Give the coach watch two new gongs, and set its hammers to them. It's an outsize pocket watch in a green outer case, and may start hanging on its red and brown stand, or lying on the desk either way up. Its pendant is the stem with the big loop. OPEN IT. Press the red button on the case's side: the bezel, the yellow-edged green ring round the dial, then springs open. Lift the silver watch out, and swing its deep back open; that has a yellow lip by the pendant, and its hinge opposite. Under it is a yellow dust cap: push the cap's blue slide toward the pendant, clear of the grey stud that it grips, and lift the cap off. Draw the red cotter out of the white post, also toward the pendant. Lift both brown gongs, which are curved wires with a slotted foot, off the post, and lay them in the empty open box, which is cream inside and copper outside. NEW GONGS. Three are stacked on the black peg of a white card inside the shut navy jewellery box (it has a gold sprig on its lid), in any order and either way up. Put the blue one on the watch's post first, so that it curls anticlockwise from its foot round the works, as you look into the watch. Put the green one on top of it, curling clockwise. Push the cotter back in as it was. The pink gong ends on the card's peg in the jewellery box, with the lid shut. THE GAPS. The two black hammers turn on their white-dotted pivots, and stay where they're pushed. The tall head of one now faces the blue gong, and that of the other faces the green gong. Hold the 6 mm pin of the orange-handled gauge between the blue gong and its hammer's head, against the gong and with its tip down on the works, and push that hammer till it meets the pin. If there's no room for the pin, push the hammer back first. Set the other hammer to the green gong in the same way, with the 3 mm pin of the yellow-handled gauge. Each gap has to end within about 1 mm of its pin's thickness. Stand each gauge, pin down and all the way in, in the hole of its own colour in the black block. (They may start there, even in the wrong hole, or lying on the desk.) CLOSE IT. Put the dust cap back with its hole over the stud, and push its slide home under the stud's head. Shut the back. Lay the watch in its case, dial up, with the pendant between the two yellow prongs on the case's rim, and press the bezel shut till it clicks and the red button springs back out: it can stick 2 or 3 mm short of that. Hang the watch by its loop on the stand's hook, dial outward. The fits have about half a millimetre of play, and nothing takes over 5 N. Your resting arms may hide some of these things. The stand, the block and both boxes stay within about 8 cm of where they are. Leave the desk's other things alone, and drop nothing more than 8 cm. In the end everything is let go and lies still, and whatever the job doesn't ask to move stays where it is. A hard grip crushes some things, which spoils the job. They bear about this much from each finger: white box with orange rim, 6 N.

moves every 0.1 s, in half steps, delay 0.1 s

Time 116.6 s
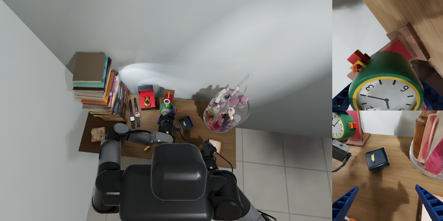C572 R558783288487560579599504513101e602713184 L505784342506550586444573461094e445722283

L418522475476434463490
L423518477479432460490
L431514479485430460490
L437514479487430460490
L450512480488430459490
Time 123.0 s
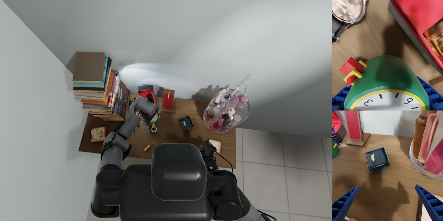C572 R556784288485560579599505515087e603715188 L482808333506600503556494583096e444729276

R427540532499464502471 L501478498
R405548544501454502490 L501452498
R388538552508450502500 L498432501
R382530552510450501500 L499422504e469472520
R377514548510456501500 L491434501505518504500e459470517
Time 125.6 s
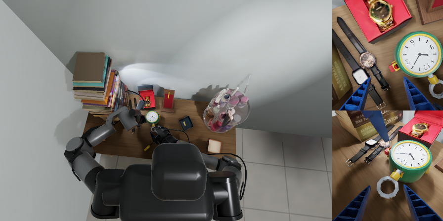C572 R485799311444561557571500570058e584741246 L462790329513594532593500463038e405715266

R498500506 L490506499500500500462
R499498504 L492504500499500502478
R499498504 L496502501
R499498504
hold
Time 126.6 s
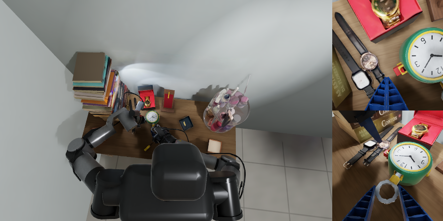C572 R485799312445560558572500569039e582742246 L461799330512594532593500463000e406718265

R500502500500500500488 L498530499
R500500500500500500488 L499510498
hold
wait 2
L515502500
L529500501
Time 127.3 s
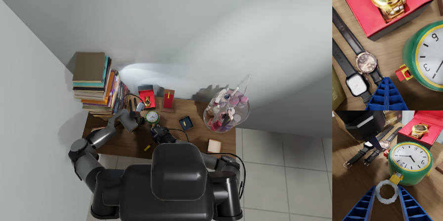C572 R485799312445560558572500569039e582742246 L461803330512594532593500463000e409720265

L530500499
L524498497
L523500494
L527500494
L525500493
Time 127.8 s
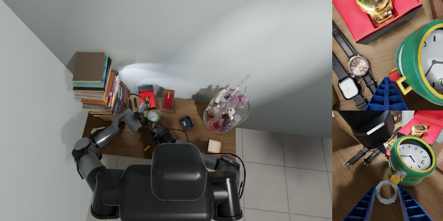C572 R485799312445560558572500569039e582742246 L465803330510594532593502464000e411722266

L525500493
L507500492499502496500
L488500490500502494500
L478500491
L468500494
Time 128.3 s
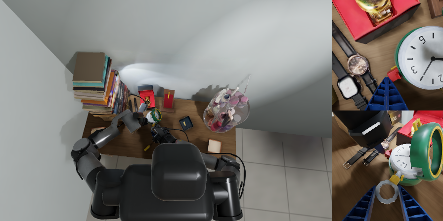C572 R485799312445560558572500569039e582742246 L463803329513594532593500463000e409721265

L482500499
L492500500
hold
hold
hold
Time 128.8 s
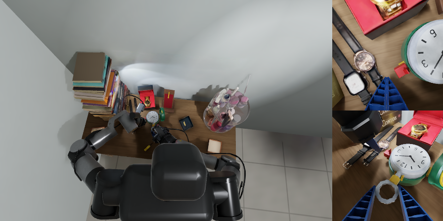C572 R485799312445560558572500569039e582742246 L461803329513594532593500463000e407720264

hold
hold
hold
hold
R499500498500500500537 L500476500500500500540
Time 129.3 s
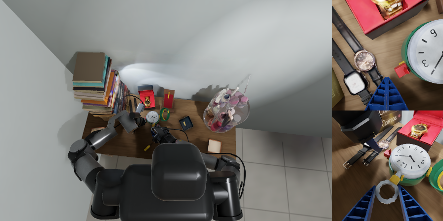C572 R485799312445560558572500569039e583741246 L461803329513594532593500464000e407719264

R501500498500500500537 L500454500500500500540
R514488488500500500526 L503442505500502500540
R528472475500500500507 L507444504500502500540
R544472474498500501500 L530458505507508496540
R549476477493500502500 L553472504513514491540
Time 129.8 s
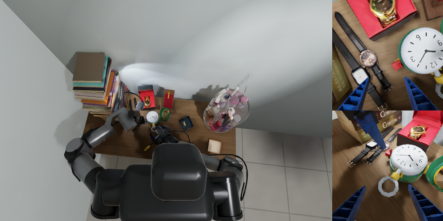C572 R489795307443560557571501570075e589739244 L463791329515593533592499461076e406717265

R567474485491502503500 L573488499513518491525
R578470490488502507500 L582500498514520494510
R568478496490502505500 L566510497511516497500
R550482501495502503500 L544516499507510498500
R525490499 L518512501
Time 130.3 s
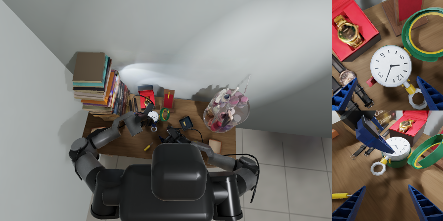C572 R504789304441562551572511569075e602731243 L479791329525588540586500449100e409720266

R511498504 L506506500
R501498502
hold
R503500503
R503500503
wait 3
L505518510499502502500
L511538520
L513534519
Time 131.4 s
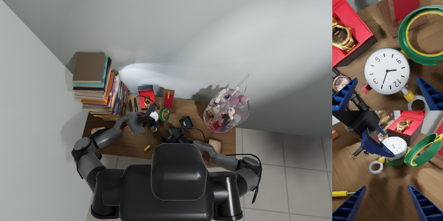C572 R505789304441562551572511569075e605729243 L481796331525588540585500447100e412722267

L509524513
L506510508
L503500503
L501496502
hold
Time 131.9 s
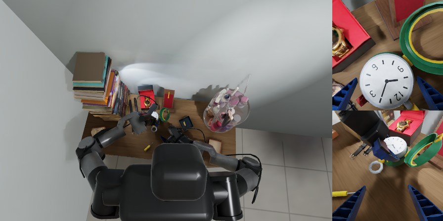C572 R505789304441562552572511569075e605729243 L482799333525588540585500447100e415724268

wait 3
L499500502500500500474
L500500500500500500474
L500500500500500500485
L500500500500500500489
L500500500500500500489
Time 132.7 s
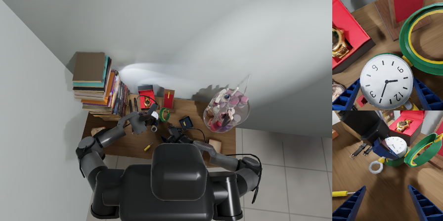C572 R505789304441562552572511569075e604729244 L482799333525588540585500447085e414723268

L500500500500500500489
R500492500487508496526 L500482500
R501484498475518492526 L500464500
R489462503464530489515 L503438505
R487456500450540485500 L502424507
R480442504450546485500 L494436492501494490490
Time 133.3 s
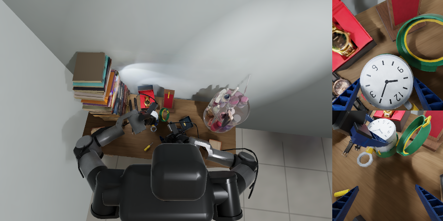C572 R507786302460582541587520545100e594731253 L482789332524589539585500447085e410720266

R481444507450550485500 L484452476497488482490
R479448506454554486500 L457476435489476467490
R479450508459558485500 L442482409485466452490
R479454502461562484500e426422607 L423492389477458445490
R479454502463564484500e454386616 L422490386474452442490
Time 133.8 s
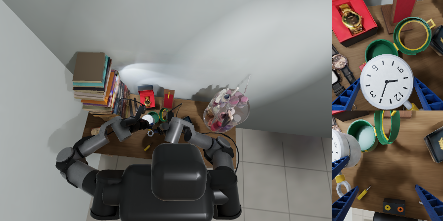C572 R503775300488599512598514484100e569728273 L472781315546580538588464471085e394711249

R490456514468566480500e455388593 L426488394468452442490
R483458514472566481500 L449492407469464451490
R488476507486536490500 L454496446478472468490
R485478502486538492500 L462500455476472470490
R490486497487530494500e486462519 L470494468479476473490
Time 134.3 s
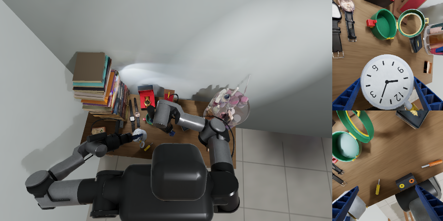C572 R500767301502599490576492436100e559710289 L459778295564566538569428509086e384695224

R487480502486538492500 L467488450471468460490
R484476499478562489500 L463482445462460447490
R470472497474570490500 L459486442453456442490
R470474497474572490500 L468482455450460443490
R470476497475572492500 L474482461448464444490
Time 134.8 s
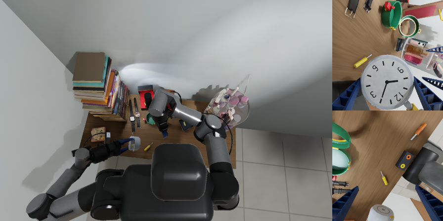C572 R495762300500595470531471409100e553704291 L452774282578548540522419554086e388700206

R468478496472572496500 L483482472448468444490
R466480496470572497500e505488506 L490482478446470444490
R462486495466570500500e515492505 L498482487446474444490
R468490501467568498500 L504482493445476446490
R467492498462566501500 L511480504444478445490
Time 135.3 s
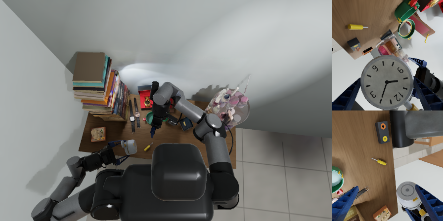C572 R486757299476584452470446421100e554704291 L449769277586527544469459586086e391705203

R463492497458566506500 L516480509442480443490
R461494497451562508500 L521478519442484445490
R462496495448558511500e532532485 L527478523442486445490e516536501
R464498495451552510500e532532485 L534478533442488445490e522544503
R476506497456542507500 L537478543444490445490
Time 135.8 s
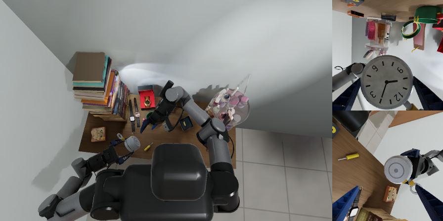C572 R476755299441558444444420477100e560712288 L455765281587508548452532582086e393711205

R478502495466530508500 L537478545449494449490
R484500497477520508500 L538482541453496454490
R490498499490510505500 L530488532466496467490e523534499
R496500499 L523488522478498477490e526534489
L506490514491498489490
